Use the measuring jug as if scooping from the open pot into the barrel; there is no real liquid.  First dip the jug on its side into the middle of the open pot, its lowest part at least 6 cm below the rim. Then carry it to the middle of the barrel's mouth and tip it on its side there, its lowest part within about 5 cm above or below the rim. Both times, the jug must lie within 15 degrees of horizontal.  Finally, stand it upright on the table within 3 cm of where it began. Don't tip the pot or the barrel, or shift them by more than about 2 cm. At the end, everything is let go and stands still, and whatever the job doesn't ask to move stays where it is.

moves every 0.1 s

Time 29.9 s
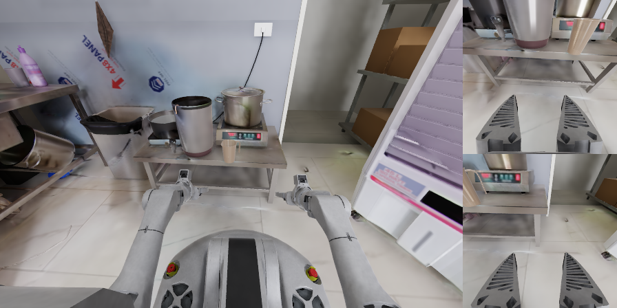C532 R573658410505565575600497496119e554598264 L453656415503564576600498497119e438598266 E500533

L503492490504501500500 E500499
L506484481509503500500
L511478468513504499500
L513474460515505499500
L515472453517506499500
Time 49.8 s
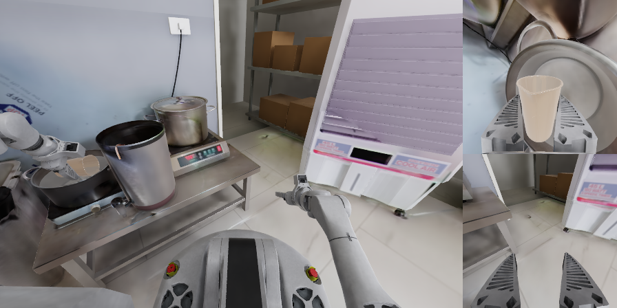C532 R572661407505565575600497495119e553601262 L334614400483582555517557420098e380537273 E500533

L501472496508493487490
L501467496510492484490
L500468494510491482490
L501467494510490481490
L501468495510490481490e498509484
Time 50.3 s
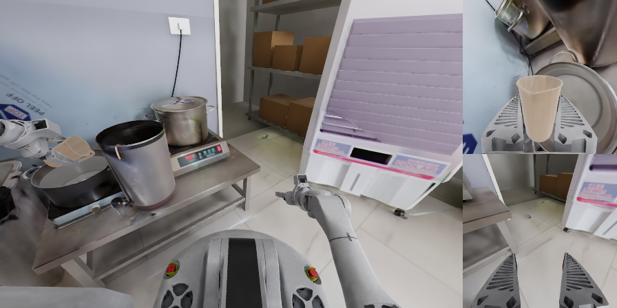C532 R572661407505565575600497495119e553601262 L334593400498572569547562437098e378535266 E500533

L503469496511490481490e498514484
L507472498511491480490
L506475497510491480490
L505471499511491480490
L506472500511491480490
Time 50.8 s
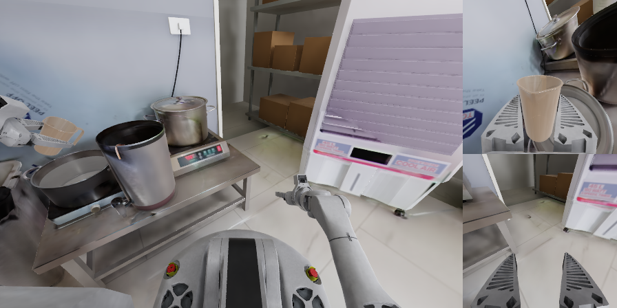C532 R572661407505565575600497495119e553601262 L335574400506555583577550461098e377541258 E500533

L506472501512491480490
L506471502512490480490
L509472502512491480490e503520489
L511471503512491480490e504521491
L518473502511492480490
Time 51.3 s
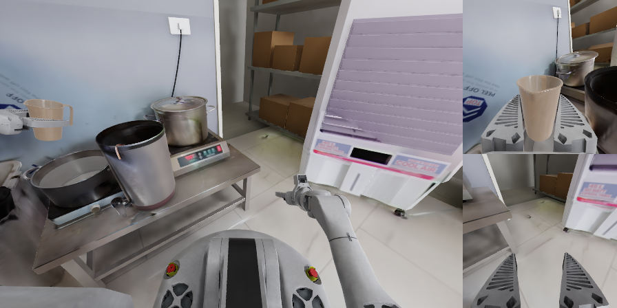C532 R572661408505565575600497495119e553601262 L338556400506534594596525485098e379552254 E500533

L528469503512492479490
L543471505511494482490
L556474505510497484490
L562482505506501489490
L564489504504503494490
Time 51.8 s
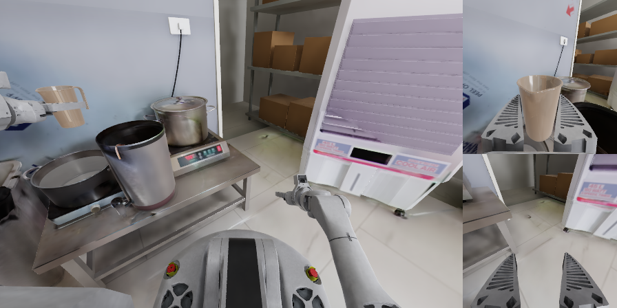C532 R572661408505565575600497495119e553601262 L360544401505519598600501495097e387570255 E500533

L565494504502504498490
L566498504501505499490
L565498503501505501490
L565499503501506502490
L561503503501507507490
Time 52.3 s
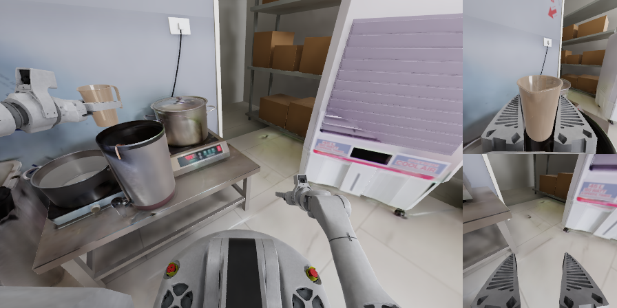C532 R572661408505565575600497495119e553601262 L392544402512518598599504487097e393578258 E500533

L555507503500507512490
L533509501500506518490e485485476
L514507500501507523490e477474468
L508511500499507525490
L506512500499507525490
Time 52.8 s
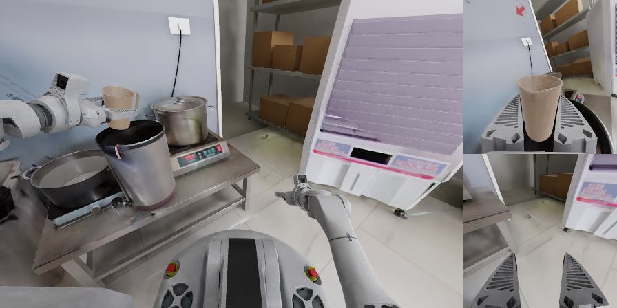C532 R572661408505565575600497495119e553601262 L403547402515521596589539477097e387571249 E500533

L506510500499508525490
L505511499499508524490
L504510499500507524490
L505510500500507524490
L505510500499508524490
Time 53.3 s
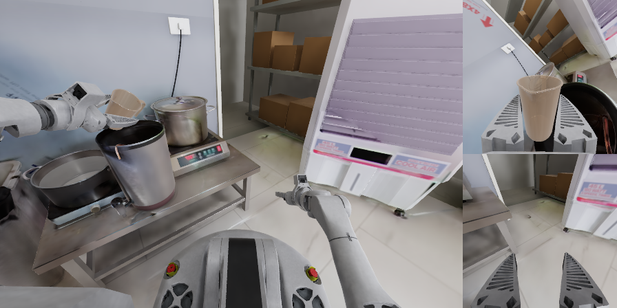C532 R572661408505565575600497495119e553601262 L404550402516527595561573469097e381558242 E500533

L504510500499508524490
L504510500500507524490
L505510499500507524490
L505510499499508524490
L504511499499508524490
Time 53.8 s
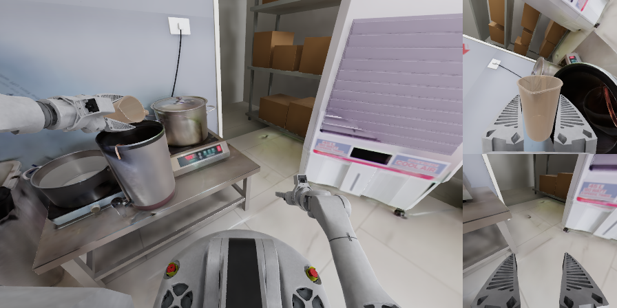C532 R572661408505565575600497495119e553601262 L404553402514531594520592466097e378549240 E500533

L503510499500507522490
L503510499500506519490
L503508499499505515490
L503506500499504512490
L502504500500502507490
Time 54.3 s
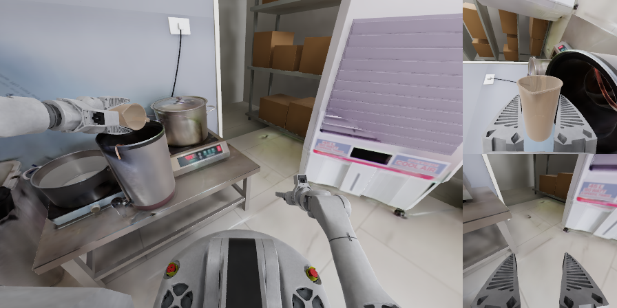C532 R572661408505565575600497495119e553601262 L404556402512534593490594467097e377544240 E500533

L501503499
L501502499
hold
hold
hold
hold
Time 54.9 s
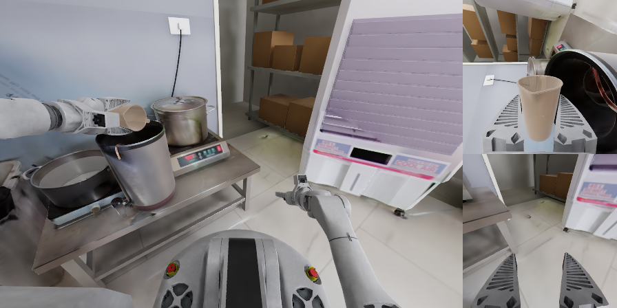C532 R572661408505565575600497495119e553601262 L404556402512534593489594467097e377544239 E500533

hold
L502498501500499494490
L503496501500498489490
L505491502500497482490
L506489502501496478490
L506487503501495477490
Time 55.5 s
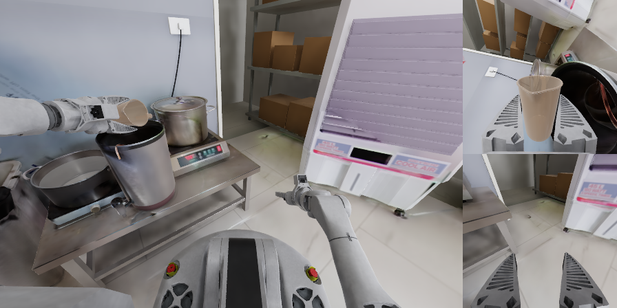C532 R572661408505565575600497495119e553601262 L407554403517531593516593466097e378548240 E500533

L507487503501495475490
L508486503501495475490
L509486503501495475490
L511486503501495475490
L512487504501495475490
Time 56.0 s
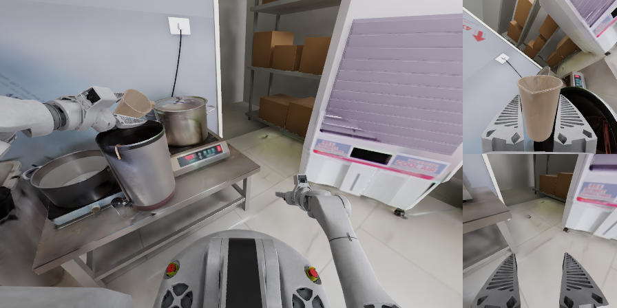C532 R572661408505565575600497495119e553601262 L413549404521523595557576469097e381558243 E500533

L513487504501495475490
L514486504501495475490
L518486505502495475490
L521487506502495475490
L526487507501496474490
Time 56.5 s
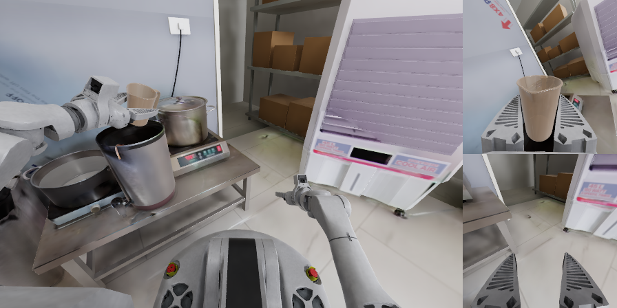C532 R572661408505565575600497495119e553601262 L422545406520514597587543476097e389573253 E500533

L530487507501496474490
L542487510502496476490
L553489513502497478490
L558494514501499483490
L560499514501499489490
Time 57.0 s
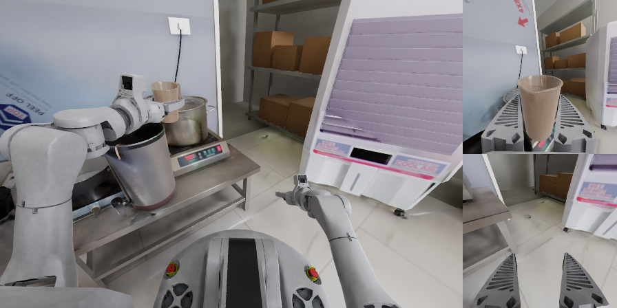C532 R572661408505565575600497495119e553601262 L446543412517508598598510482097e409589270 E500533

L554514513500499492490
L547527511499500493490
L535544509498500494490
L526554507497500496490
L516561504496500498490e501508472
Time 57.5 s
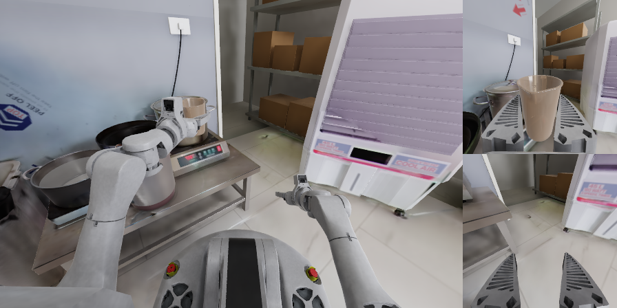C532 R572661408505565575600497495119e553601262 L466561416517508598598501482097e422597268 E500533

L509563502497500499490
L503565500497501500490
L502567499496501500490
L501566499496501500490
L502565499497501500490
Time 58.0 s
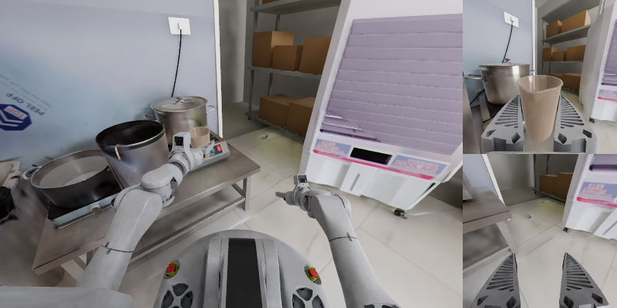C532 R572661408505565575600497495119e553601262 L467593417518513597598500482097e420598256 E500533

L501564499497501501490
L501564499497501501490
L501560499
L501558499
L501547499499500499490
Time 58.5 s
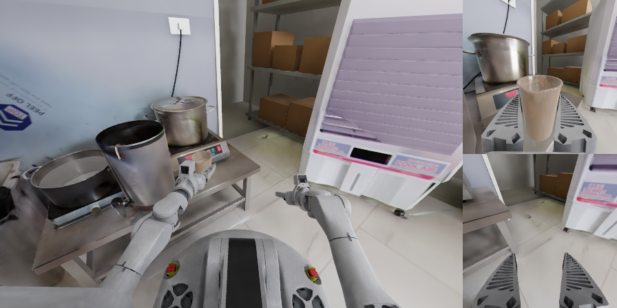C532 R572661408505565575600497495119e553601262 L467623416518516597598500481097e422599252 E500533

L501538499
L502528500
L502521501499501500490
L502514502
L502511502
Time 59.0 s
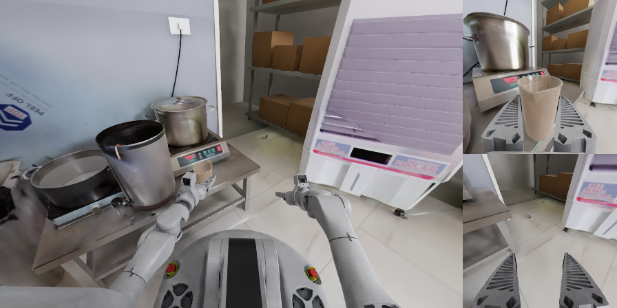C532 R572661408505565575600497495119e553601262 L467636416518518597598500481097e423600253 E500533

L502507501
L502505501
L503502501
L503501501
L502501501
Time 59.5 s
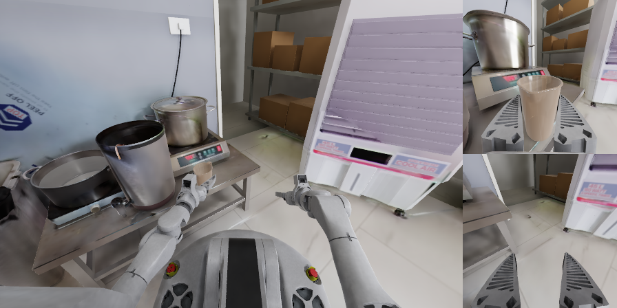C532 R572661408505565575600497495119e553601262 L467637416519517597598500481097e424600254 E500533

L502501501
L502501500
L502501500
L502501500
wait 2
L500501500500500500523
L500501500500500500523
L500501500500500500521
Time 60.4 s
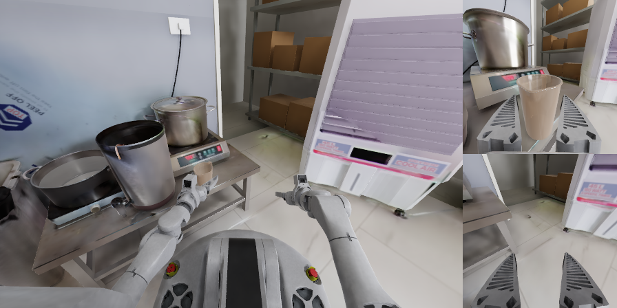C532 R572661408505565575600497495119e553601262 L468638416519518597598500481116e424600254 E500533

L500499500500500500505
hold
hold
hold
L498497490
L496495480
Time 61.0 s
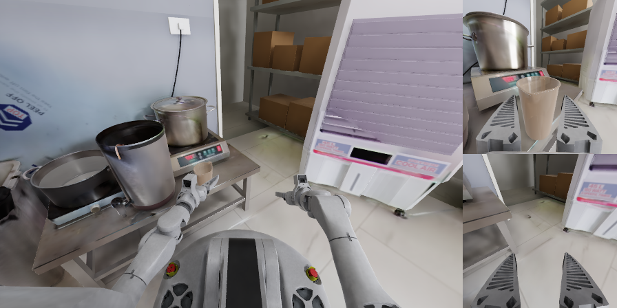C532 R572661408505565575600497495119e553601262 L468636414519517597598500480118e423600251 E500533

L493496467
L492494459
L493493457
L494493459
L495494466
